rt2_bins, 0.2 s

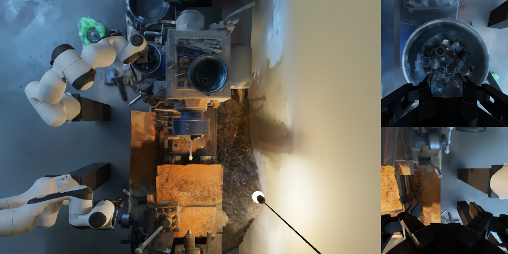R 321 -253 309, -5 1 -100, -100 1 5, 85. L 452 590 -22, 0 -1 -100, -99 -13 0, 42. Camera 689 141 1981, 3 0 -100, 100 1 3

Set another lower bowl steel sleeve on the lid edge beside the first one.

0 128 128 128 128 128 128 0 126 126 128 128 128 156 129
